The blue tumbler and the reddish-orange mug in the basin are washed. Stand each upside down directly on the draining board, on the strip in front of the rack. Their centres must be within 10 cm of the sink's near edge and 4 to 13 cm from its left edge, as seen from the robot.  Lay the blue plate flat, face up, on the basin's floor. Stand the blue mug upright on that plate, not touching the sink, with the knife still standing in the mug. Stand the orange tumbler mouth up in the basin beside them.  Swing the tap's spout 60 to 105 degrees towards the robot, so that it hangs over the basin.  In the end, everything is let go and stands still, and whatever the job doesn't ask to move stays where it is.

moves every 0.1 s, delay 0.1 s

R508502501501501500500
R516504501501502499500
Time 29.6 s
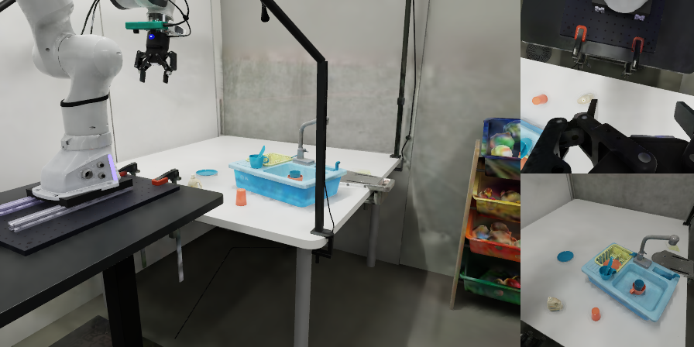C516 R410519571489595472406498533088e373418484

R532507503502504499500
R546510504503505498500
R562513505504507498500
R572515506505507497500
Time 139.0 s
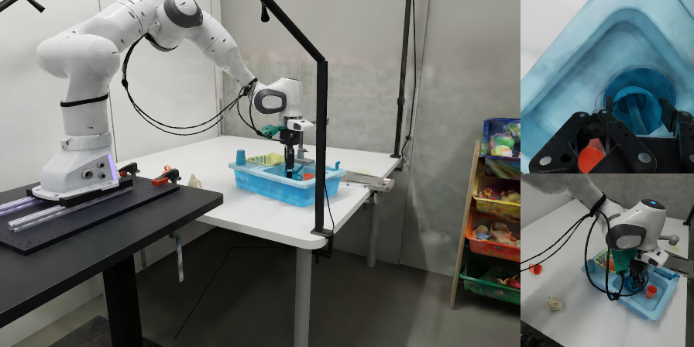C516 R526603584498600499500501600056e431471560

R500504505
R500504504
R500504504
R500504503
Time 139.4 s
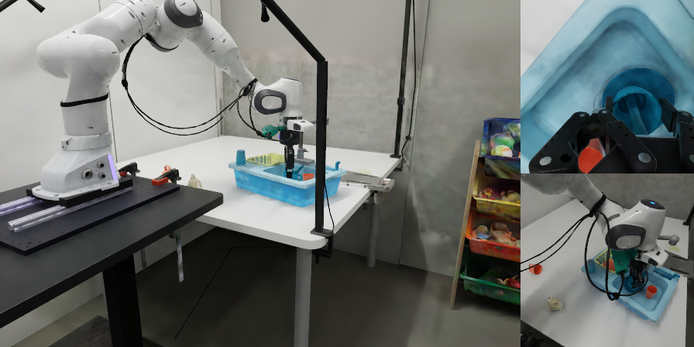C516 R526603584498600499500501600056e431472560

R499504502501500499514
R499504501501500499512
R498496500500500500512
R499486498500500500506
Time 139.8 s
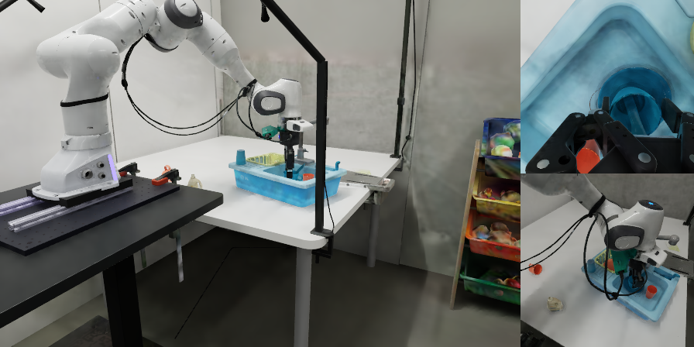C516 R526604585500600500500500600066e431472560

R501466497
R501449497
R494433499
R484424499
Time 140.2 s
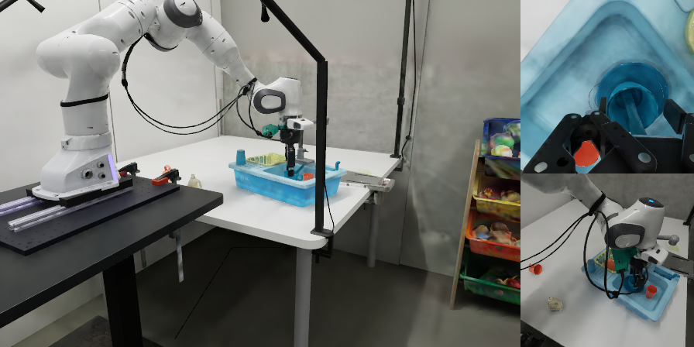C516 R528600586501600501500499600069e430470560

R464429502499500503506
R448437504498500503506
R431453507498503499505
R419465508497505495500
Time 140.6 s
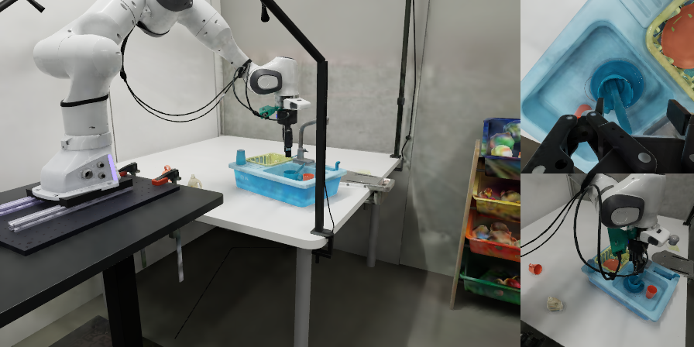C516 R523583591503600502501498600075e422459560

R414477509497508490500
R411485508497509487500e429454493
R412491507497509487500e430463493
R415494506497509487500
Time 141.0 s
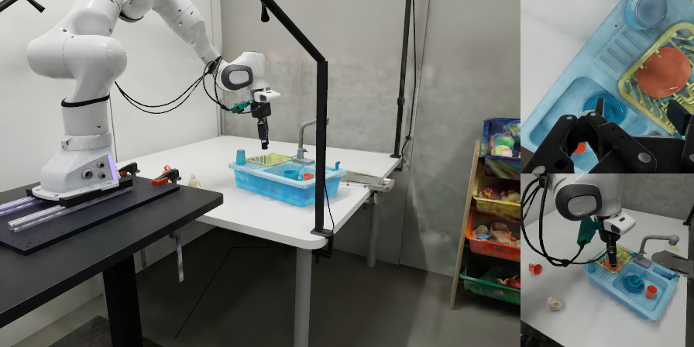C516 R502580599514599500509499600075e404449562

R419496505497509488500
R424498506497509488500
R427500507497509488500
R431503508497509488500
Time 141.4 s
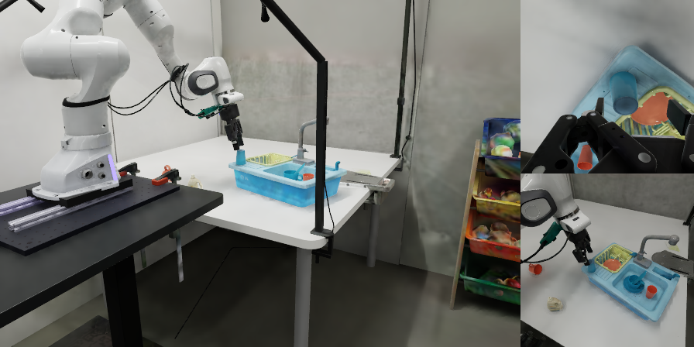C516 R477582605526596496518499598075e382447564

R436506509496509487500
R439509510495508486500
R441510511494508485500
R442512512493509485500
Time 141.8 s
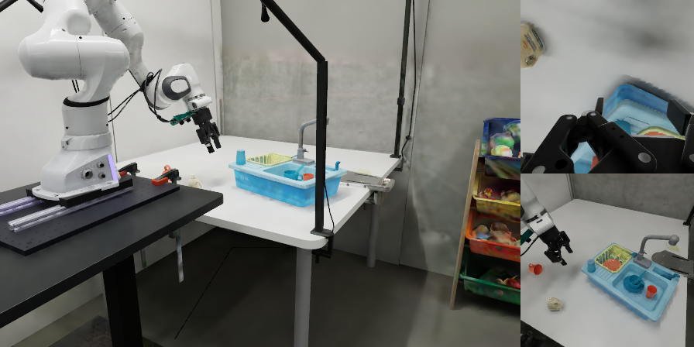C516 R454586611536593492526498596075e360452564

R443512513493510485500e428544489
R445512517493510484500e436547487
R447512520492510484500
R449511521492511483500
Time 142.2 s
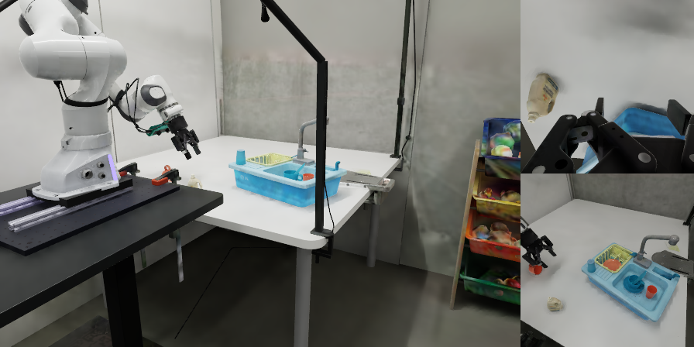C516 R432594616546587484535499594075e339464561

R454510521491511483500
R458509521491512482500
R465508520492510484500
R470507520493508486500
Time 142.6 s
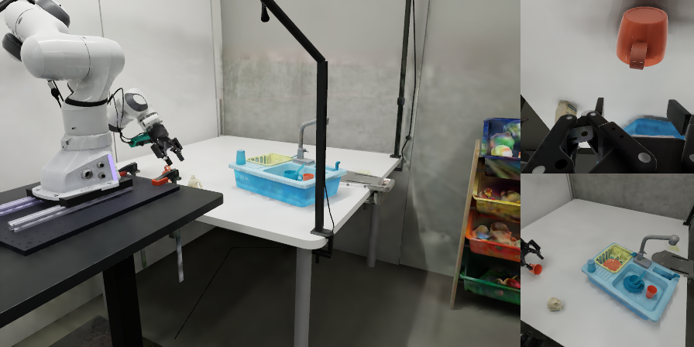C516 R414601620555579472545500589075e327479558

R477507518495505490500
R480506515496503493500
R488504511497502496500
R493502508497502497500
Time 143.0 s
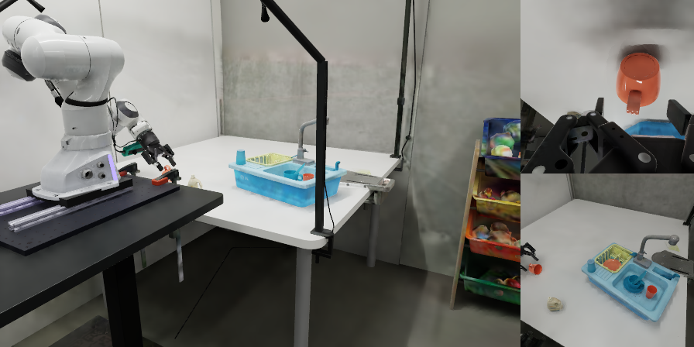C516 R405608624560573467549499587075e324490558

R498497506497502498500
R500492504497502499500
R501489504498502499500
R501487503
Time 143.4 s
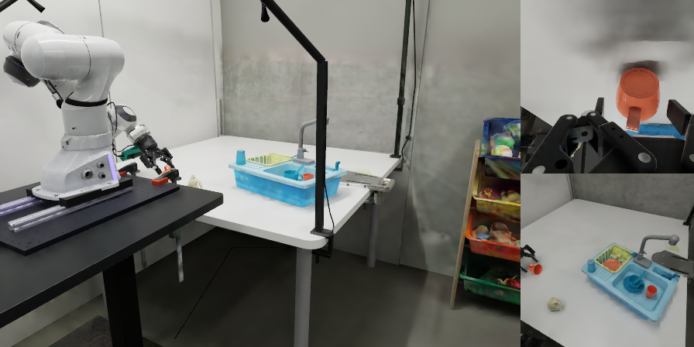C516 R404611625562571467548499588075e324494558

R500486503
R500486503
R500487503
R500489502
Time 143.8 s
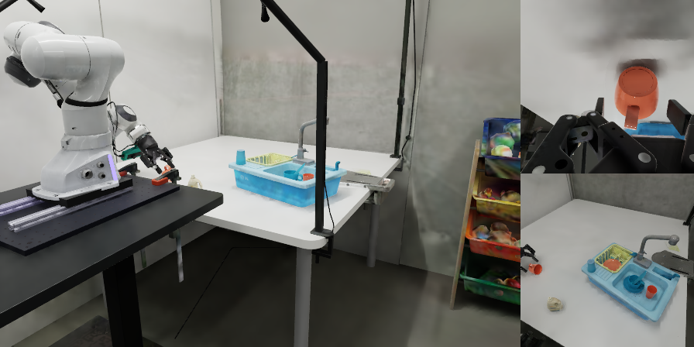C516 R404610626562571466549499587075e324494559

R498492500
R497495499
R497498498
R498500498
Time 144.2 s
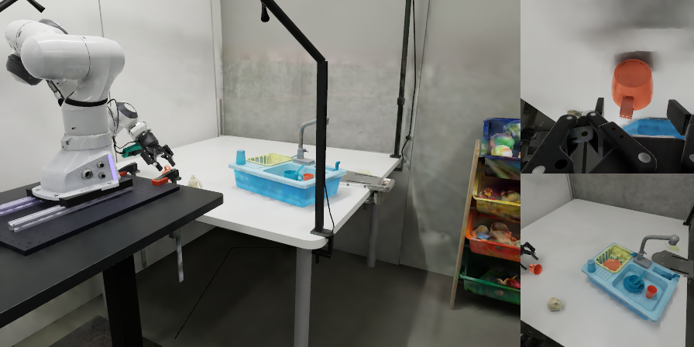C516 R404607627562570465550500587075e325492559

R499502497
R500502497
R500502497
R501502497
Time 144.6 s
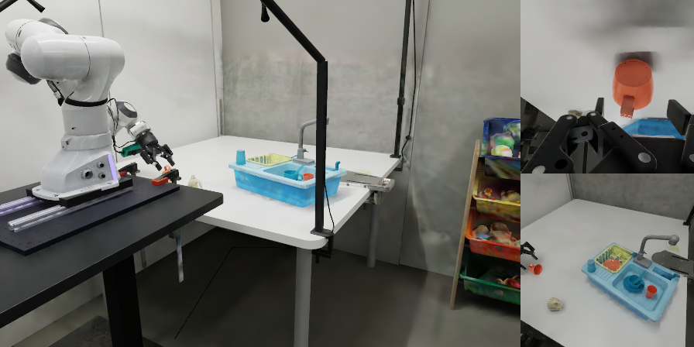C516 R403607627561571465550500587075e325492559

R501501498
hold
hold
hold
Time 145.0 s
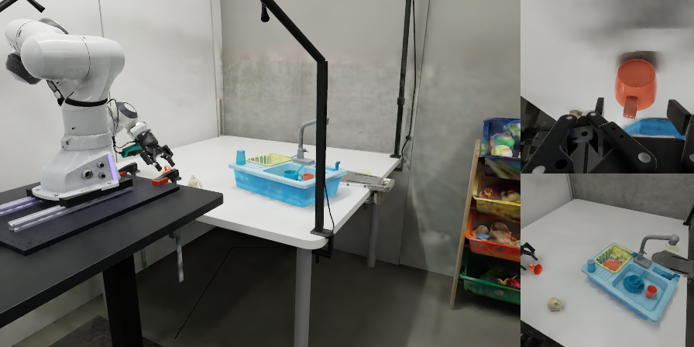C516 R404607626561570464550500586075e325492559

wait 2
R500507501500498500500
R500514501500496500500
R501521500500495500500
R503525500500494500500
R506524501500495499500
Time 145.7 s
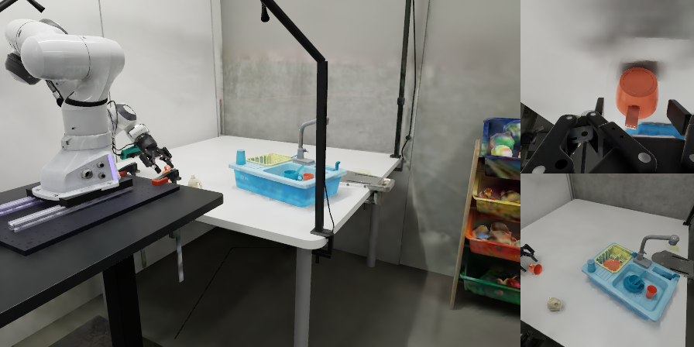C516 R402611626561572466548500588075e325492559

R508521502499495499500
R509515503499497498500
R509511504
R508507505e505507505
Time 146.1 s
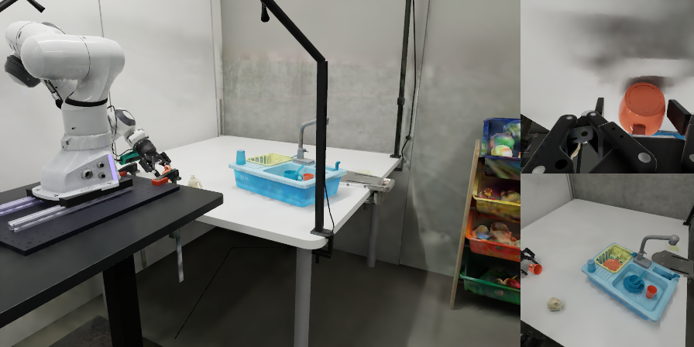C516 R402615625562571468545500589075e325494559

R507506506e505506505
R506506506500499499460
R505506506500499500460
R505505505500500500460
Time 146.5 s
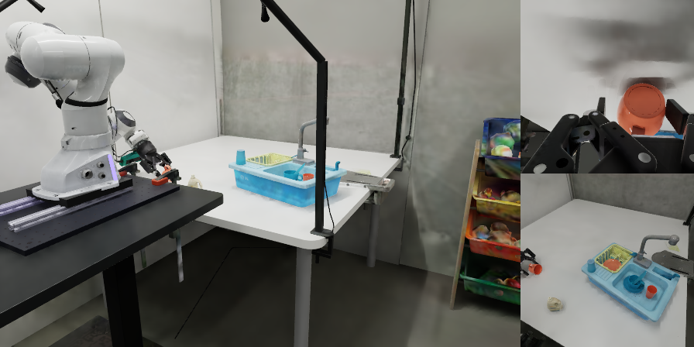C516 R403616625563571469544500590067e325495559

R504504504500500500460
R503496502500499500460
R502488500500499499460
R508477497503501506460
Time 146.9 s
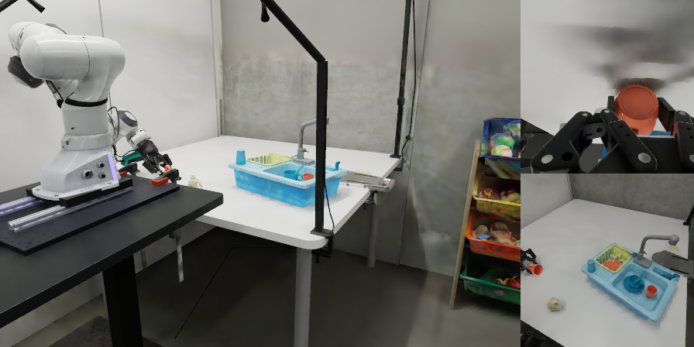C516 R404616626563571469544500590052e326494560

R514468494506504512490
R525455486510507521490
R530446478513510529490
R536439472515511533490
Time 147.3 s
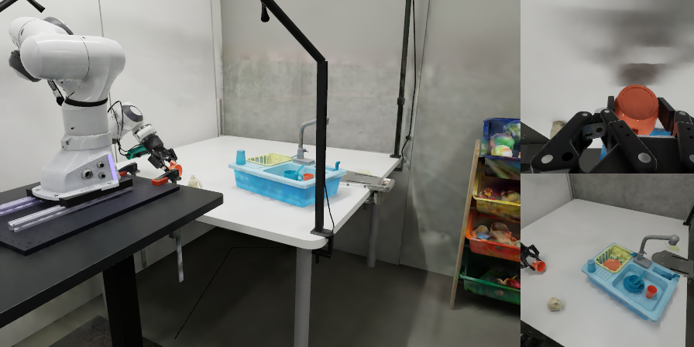C516 R411610628558577473546497589052e329487562

R538436467515512534490e570382497
R537437464515510532490e577386489
R534439464516509531490
R532441465517508529490
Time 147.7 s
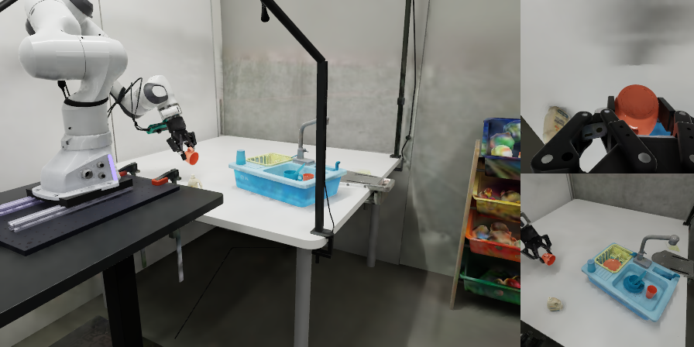C516 R430593623534592480556497583052e346463564

R530443466517507527490
R531446467517506526490
R532449469518506525490
R533453470518506525490
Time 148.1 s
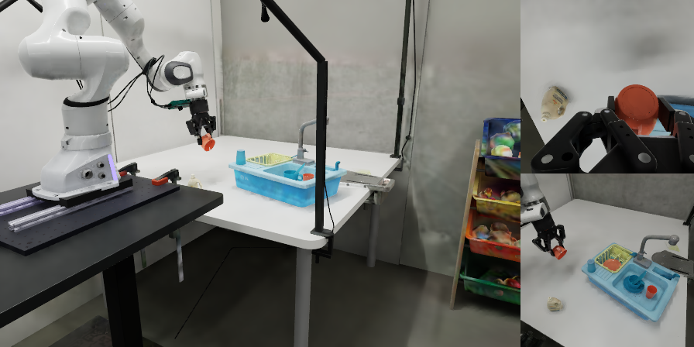C516 R448577615513599492564498577052e367442558

R534455471519506525490
R536458473520506525490
R539460476522506525490
R543468480525507526490
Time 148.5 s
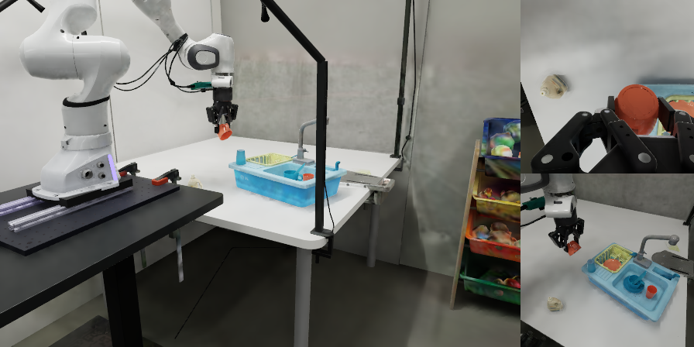C516 R465564605493599508570499571052e387432549

R546475483527508526490
R542494488528508525490
R538510492529508524490
R527536498528508522490e567542516
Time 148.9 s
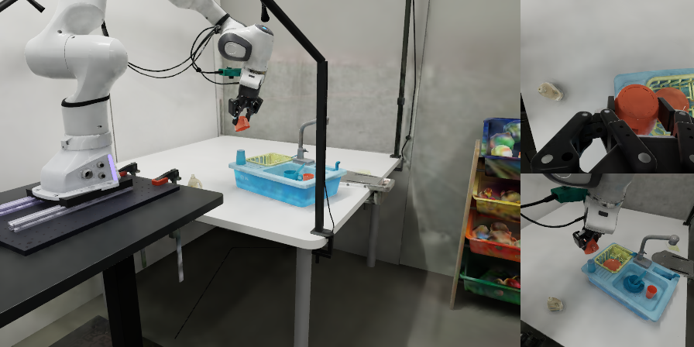C516 R483555596472589536578499563052e405432543

R520556503527508521490e570555519
R509566508523506518490
R503567511521505515490
R499559514517504512490
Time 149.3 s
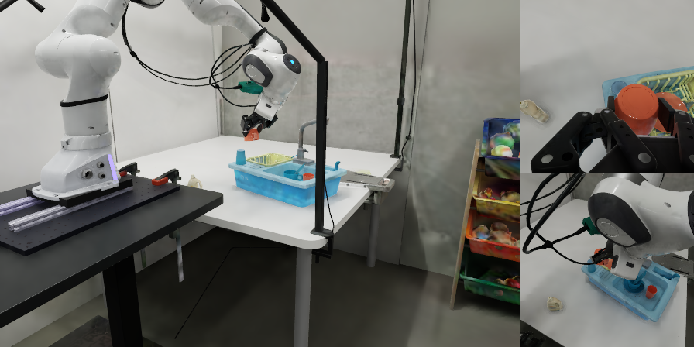C516 R491567592461569561584499554052e424443544

R497549515515503510490
R496537515512502507490
R497528513510502505490
R497517511507502503490
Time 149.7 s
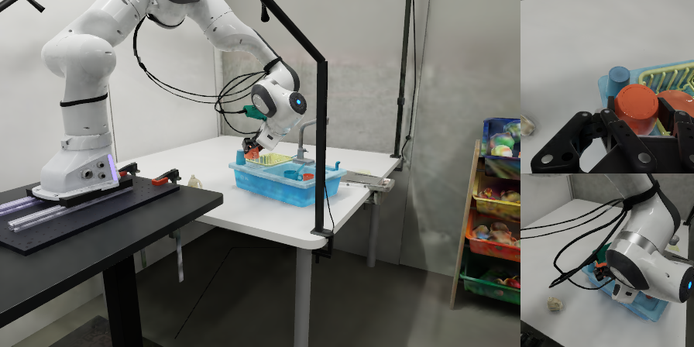C516 R491581593458556571586501551052e436456546

R496509510505501502490
R495504509504500502490
R495502509503500501490
R495503508
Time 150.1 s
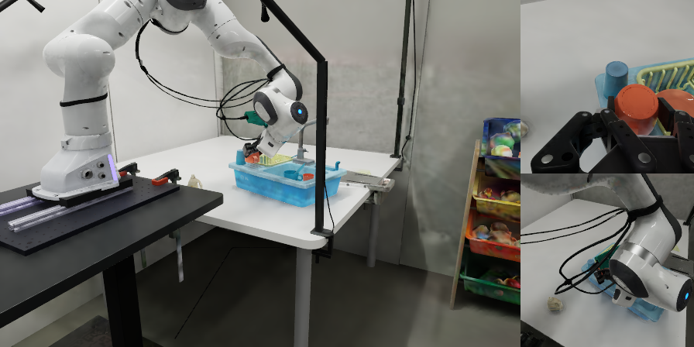C516 R491584594457553573586500551052e438460546

R494504507
R494505505
R495505503
R496503502
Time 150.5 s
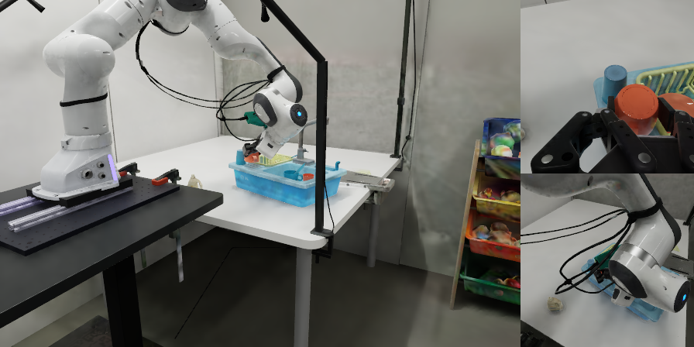C516 R491584596457551574587500550052e438461547

R498501501
hold
R500498499
R501498498
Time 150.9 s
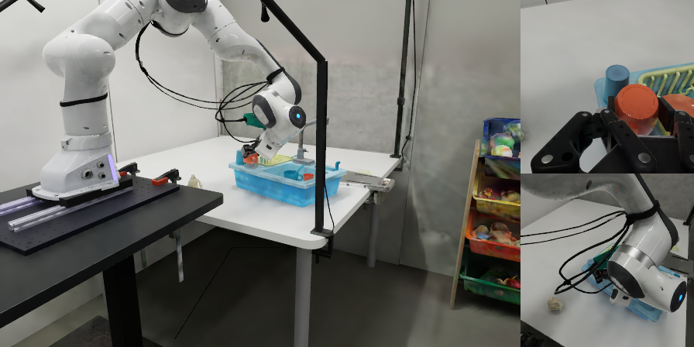C516 R490585597457551574586500550052e438462547

R501499498
hold
hold
hold
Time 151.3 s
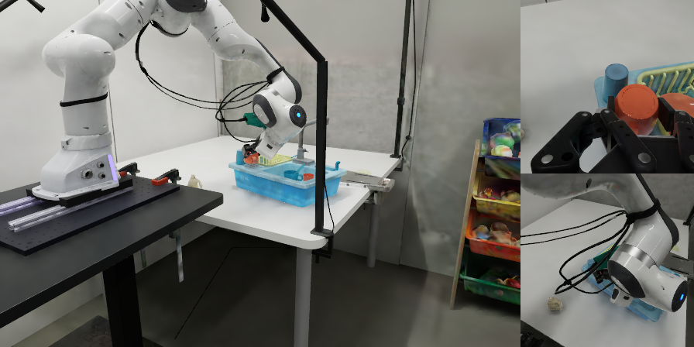C516 R490585596457551574586500550052e438462548

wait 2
R499503500
R500506499
R501510499
R502513499
R503515499
R504515500
R505512501
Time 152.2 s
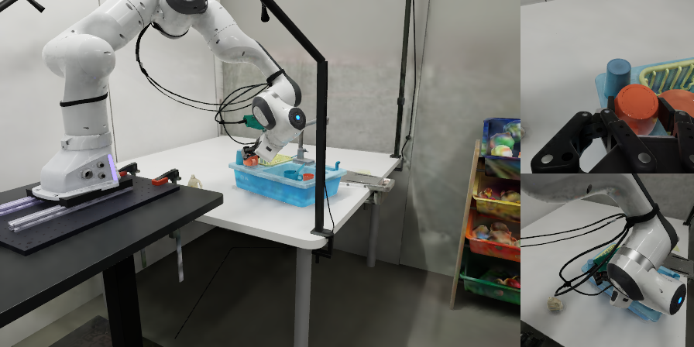C516 R490587595457552574587500550052e438463548

R505508501
R505505502
R505505501
R505505501
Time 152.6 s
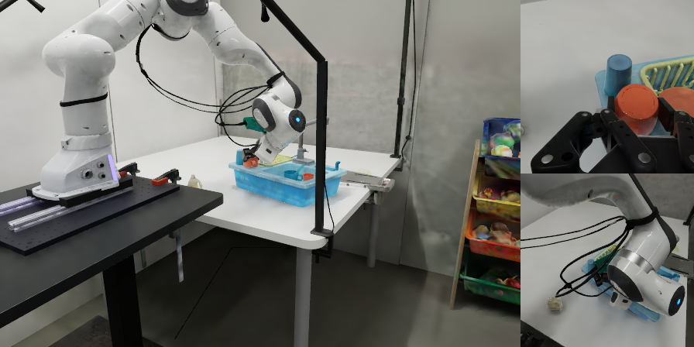C516 R490589595457552574587501550052e439464548

R505505501
R505505501501500500515
R504506500500500500515
R502497499500500500515
R501488499500500500509
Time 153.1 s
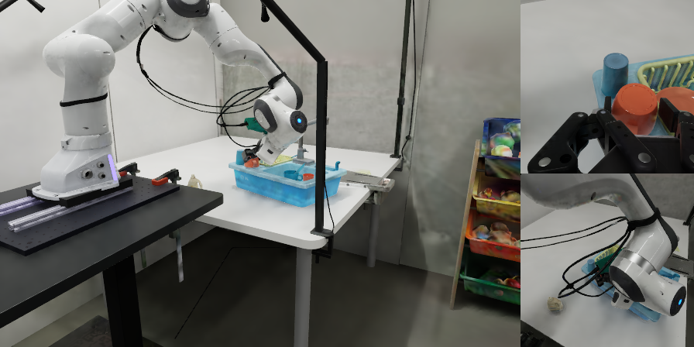C516 R491589596457551574587500550063e440465548

R500471500499499499500
R499457501497498498500
R499453499491491494500
R497453498484485491500
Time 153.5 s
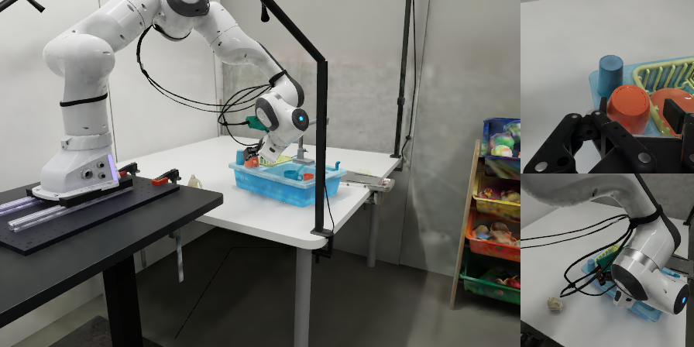C516 R493586596457552574586498551068e439464548

R500457499479480487500
R505461502476479484500
R514463504476478482500
R521464503477478480500
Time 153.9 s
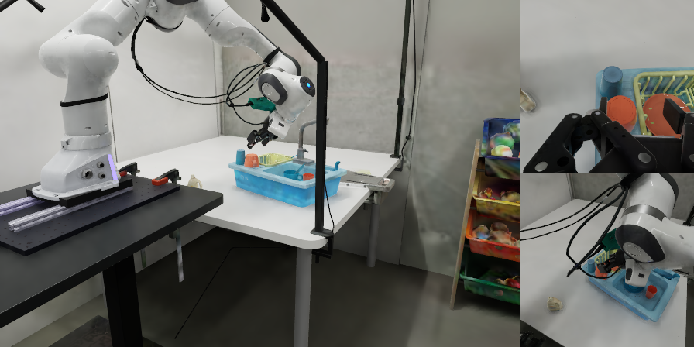C516 R495575596452569555573497568068e432457550

R532463503479478478500
R541463503480478477500e486495508
R550461504482478476469e492501508
R557461506483478475469
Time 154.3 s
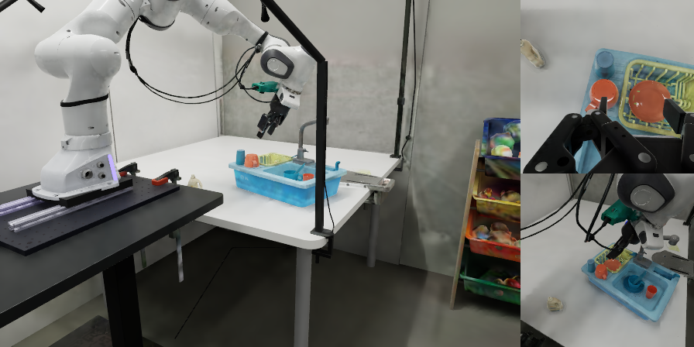C516 R504566599459587529554498584066e427455554

R564462507485478473460
R568465509485477472460
R569469510487475471460
R570472511488474470466
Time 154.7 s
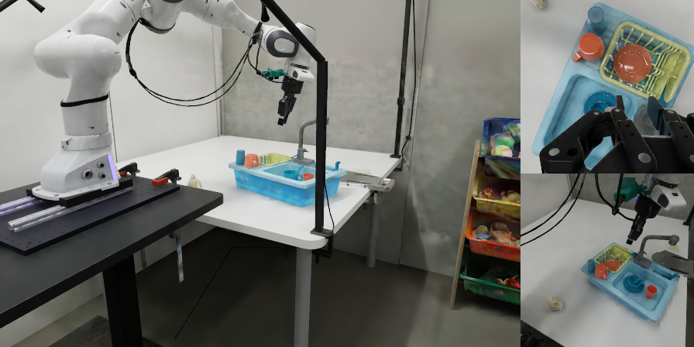C516 R523555602479597511534497594029e427458556

R567475511490474470476
R564476510492474470486
R557478509494481477500
R551480508495487484500
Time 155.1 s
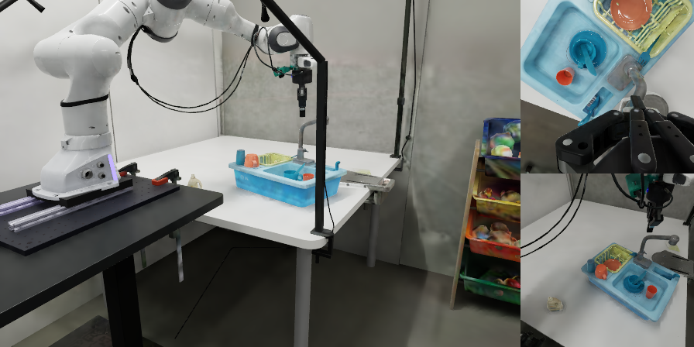C516 R542549606506600503509496600000e428463558

R544485506496493491500
R543489504496496494500
R532497502497497497500
R521503502497498498500
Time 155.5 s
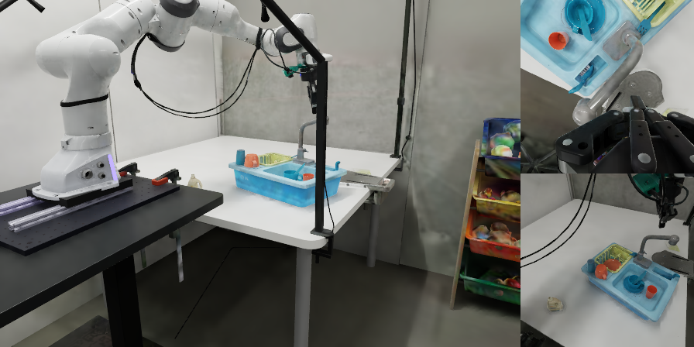C516 R554547608516599502501498600000e433470558

R511501503
R504497505
R500491506
R499488505
